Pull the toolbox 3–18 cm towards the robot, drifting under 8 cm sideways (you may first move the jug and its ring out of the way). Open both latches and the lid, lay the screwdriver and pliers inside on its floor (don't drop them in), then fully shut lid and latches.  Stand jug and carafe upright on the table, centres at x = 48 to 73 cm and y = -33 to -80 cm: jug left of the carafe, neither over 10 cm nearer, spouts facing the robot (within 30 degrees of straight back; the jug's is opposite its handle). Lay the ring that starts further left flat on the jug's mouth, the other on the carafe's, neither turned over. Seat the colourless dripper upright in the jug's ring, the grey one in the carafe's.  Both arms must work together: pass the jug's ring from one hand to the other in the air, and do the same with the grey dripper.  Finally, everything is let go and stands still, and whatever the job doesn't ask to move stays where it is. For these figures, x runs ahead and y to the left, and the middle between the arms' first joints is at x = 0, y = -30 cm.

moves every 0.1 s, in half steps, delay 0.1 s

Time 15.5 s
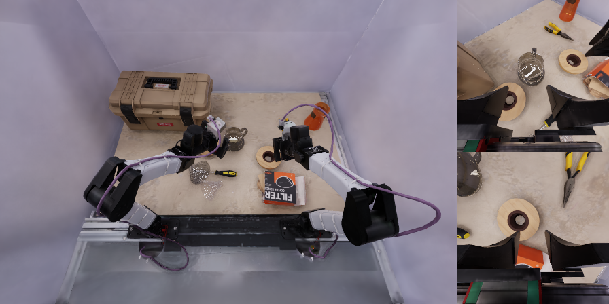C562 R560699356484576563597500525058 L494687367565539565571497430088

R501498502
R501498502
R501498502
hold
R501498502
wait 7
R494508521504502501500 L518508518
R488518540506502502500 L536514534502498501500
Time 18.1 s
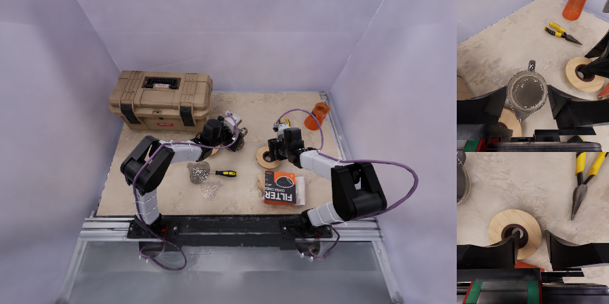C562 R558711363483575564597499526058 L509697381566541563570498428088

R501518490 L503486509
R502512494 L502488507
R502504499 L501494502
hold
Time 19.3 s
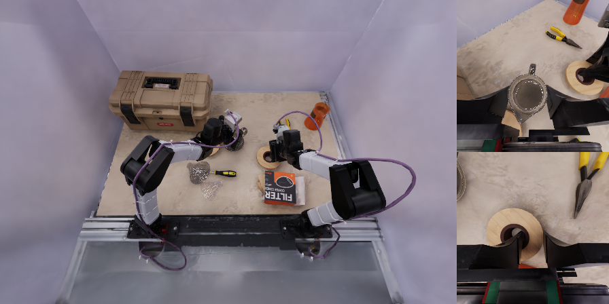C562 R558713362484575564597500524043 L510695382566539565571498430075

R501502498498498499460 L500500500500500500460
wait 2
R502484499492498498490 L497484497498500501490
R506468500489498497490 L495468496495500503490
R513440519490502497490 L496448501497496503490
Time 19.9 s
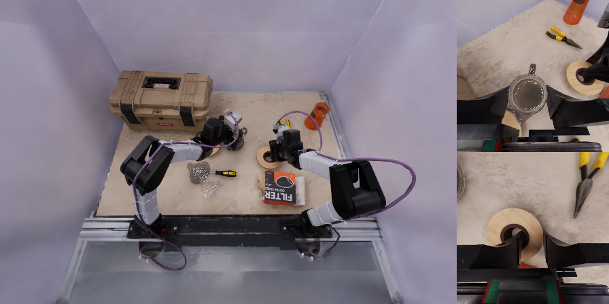C562 R558713362485577562597500524043 L510695382565539565571498430075

R519416541498506499490 L494428505499492502490
R543408557504522501490 L484428526504472501490
R564414559506534500490 L477430548511452499490
R595420558502554499490 L476446572513424500490
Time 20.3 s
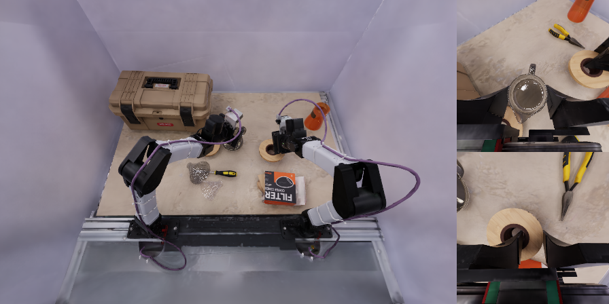C562 R561703367488578561598499520043 L508693383560544567575498434075

R618422558498570499490 L474466586513404500490
R634414567498580499490 L488492590508398502490
R641406572501584498490 L491522585502396507490
R633406571503578497490 L505528573499416504490
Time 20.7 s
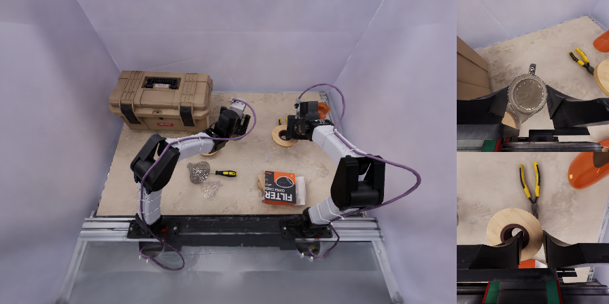C562 R578691378507579561599499489043 L510687395531539587594500466075

R624410566505574497490 L520518565501434498490
R603424554507560498490 L513512546501456496490
R585436544507550498490 L507512533504470495490
R560450529507536498490 L492518514501480498490
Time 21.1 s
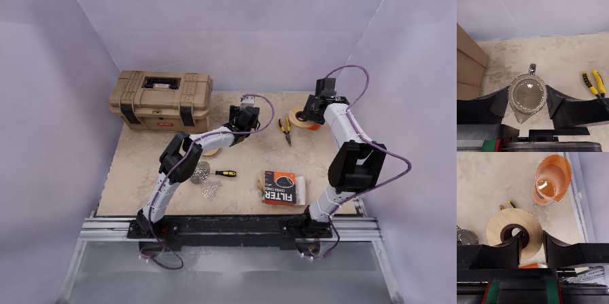C562 R595679390527578557591498458043 L517693405507539592600499493075

R543458523507528498490 L488524507499486502490
R528468511507518498490 L489514503501490502490
R521472506509514498490 L491504502501492502490
R518474503509510498490 L491504502501494504490
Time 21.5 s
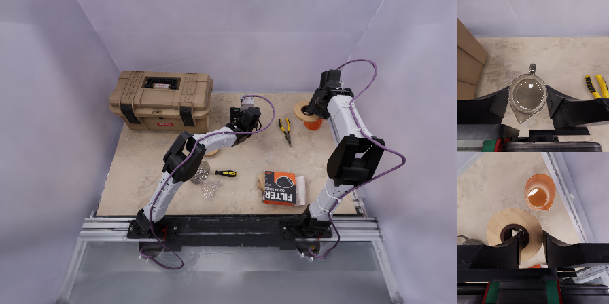C562 R600677393533578553586498450043 L516695405503539592600498498075

R517474505509510497490 L491504502501494504490
R517472507509508497490 L491504502501494504490
R517472507509508497490 L491504502501494504490
R515472507509508497490 L491504502
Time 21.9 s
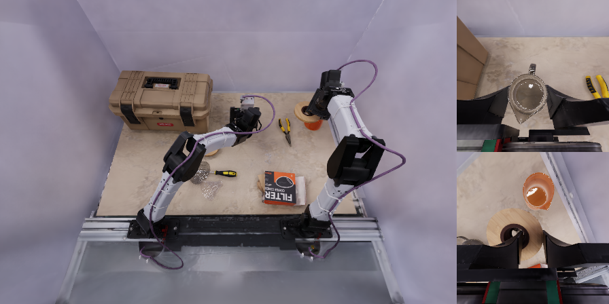C562 R600677392534578553586498448043 L516695406502539592600498499075

R512476508509506498490 L492504500
R507482506507502498490 L494504500
R501486504 L494504498
R499488504 L496504499
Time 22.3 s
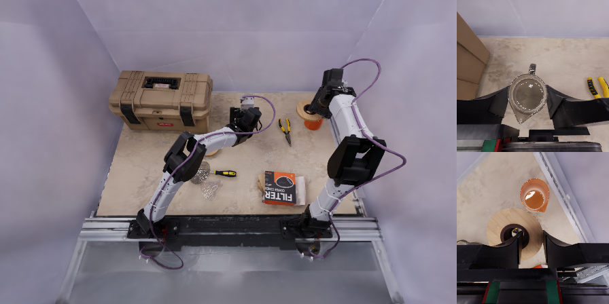C562 R602675393536577553584498446043 L516695406500538592600498501075

R499488504 L496504499
R499488504 L496504499
R499490504 L498504499
R498490501 L498504499
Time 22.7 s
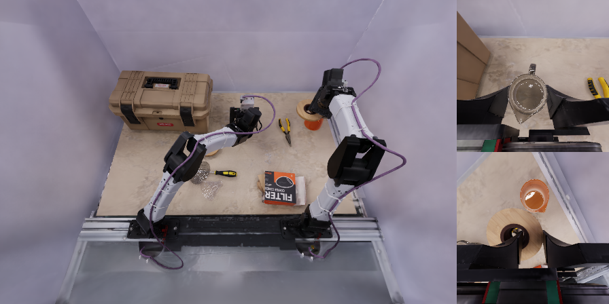C562 R602675393536577553584498446043 L516695406500538592600498501075

R498492501 L498504499
R498492499 L498504499
R499494498 L498504499
L498504499
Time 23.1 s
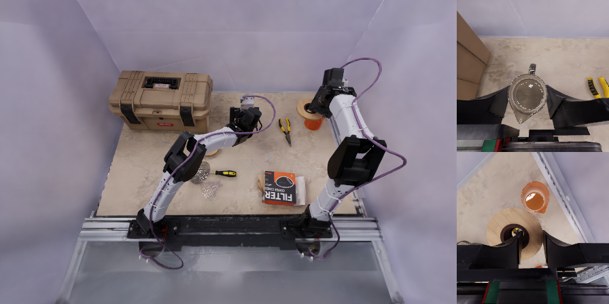C562 R602674393536576554584499445043 L516695406500538592600499501075

L498504499
R498504499 L498504499
R498506499 L498504499
R498506499 L498504499
R498506499 L498504499
R498506499 L499504498
R498506499 L501504498500502500514
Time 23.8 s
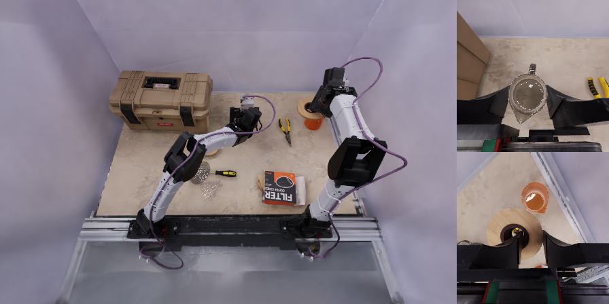C562 R602673393536575555584499445043 L516695406500538592600499501075

R498506499 L501504498500502500512
R498506499 L499504498498502499512
R498506499
R498506499 L501504498
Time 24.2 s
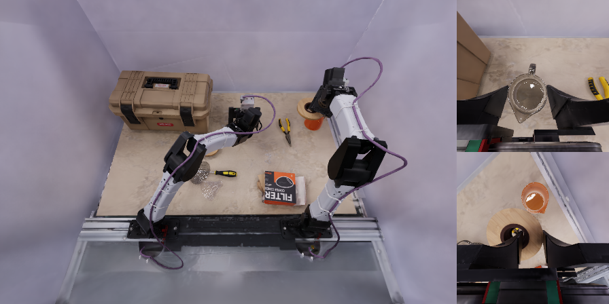C562 R602673393536575555584499446043 L515695406500539592600499501086

R498506499
R498504499 L502502499
R518506510 L501488496500502500500
R537508522498498501490 L499476496498500501500
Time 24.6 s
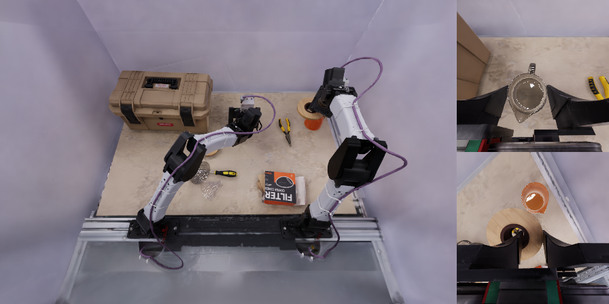C562 R602673393536575555584499446043 L516695406500539592600499500086

R563510540 L499460496
R586514555 L498444499
R593524559495498503490 L503428505506500495500
R590530556493498504490 L504422507509500492500
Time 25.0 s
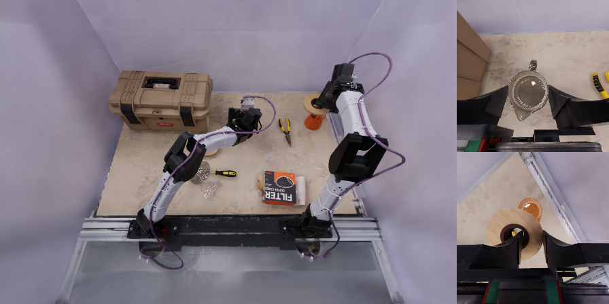C562 R612671399538573557583500445043 L515697404499542591600503500086

R562532544493496504490 L506426508509500492500
R541534531494496505490 L508424509509500490500
R516540511492496506490 L507412490509498490500
R503542505494496507490 L505400470509498490500
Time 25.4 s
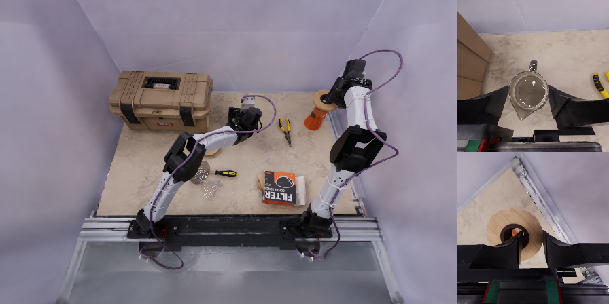C562 R623674406538573556583499444043 L515696404499543590600504500086

R499536502494498505490 L502390451509500490500
R500532500494498505490 L499386433507504492500
R503546503494498505490 L489412426502510494500
R503556505497498503490 L476442428494516498500
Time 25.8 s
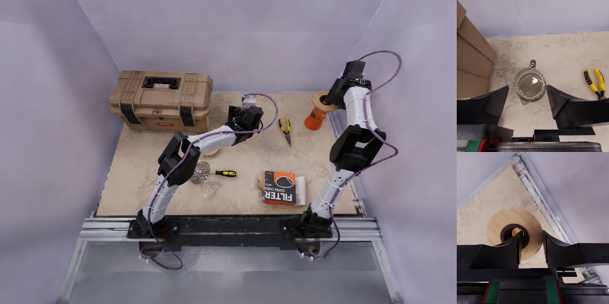C562 R623675407537574556584499445043 L515687398502543590600503497086

R503562503 L452482417482532505491
R502560501494500505490 L435506403472546510491
R501536502 L421516387467558513488
R503520505 L411510386465564512494
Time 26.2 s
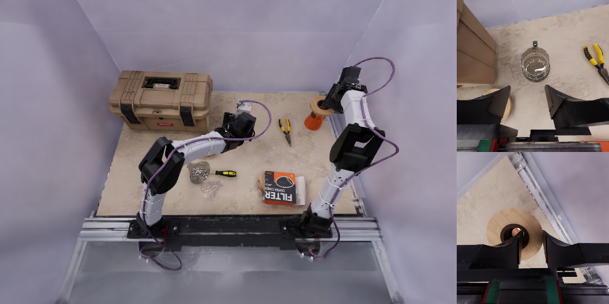C562 R623682406537575554584498445043 L507689383512554584598507481077

R503522503 L419506401469570507492
R502524501 L435512412470576503495
R502522501 L443524431469576499488
R502520501 L444534444470574497490
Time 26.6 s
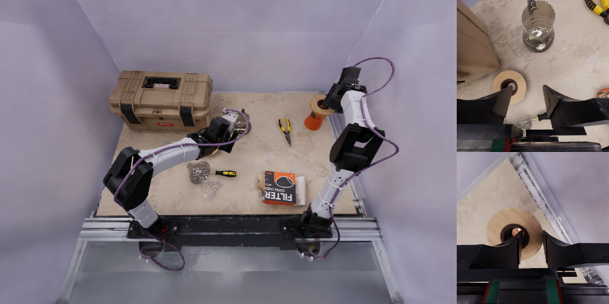C562 R623682406537575555584499445043 L492692368532568566588506452068

R502520501 L441532466475556499491
R502520499 L442526478480540502500
R502520499 L462510487489528501500
R501520498 L476500491494520500500
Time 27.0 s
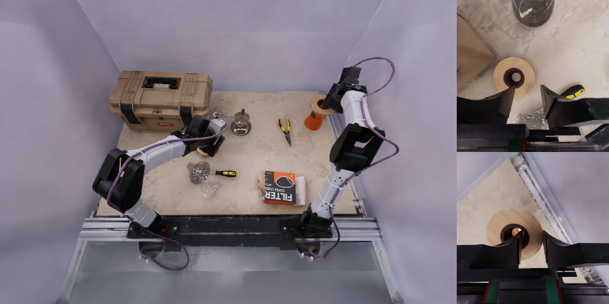C562 R623682407536575556584500446043 L481699365542577548576500434058

R500516500 L490496491497514497500
R498510499 L496494493499510498500
L500492494499506496500
L499492496
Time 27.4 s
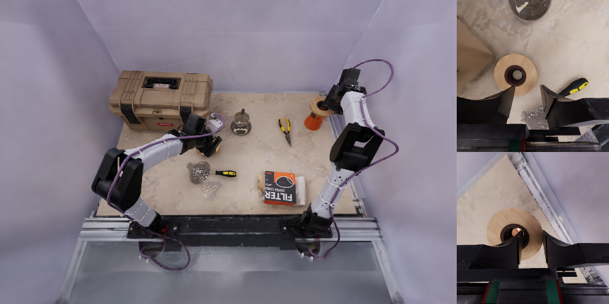C562 R623684406536576555584500446043 L479700364544578544572499430058

L499492496
L497492497
L497492497
L498490499
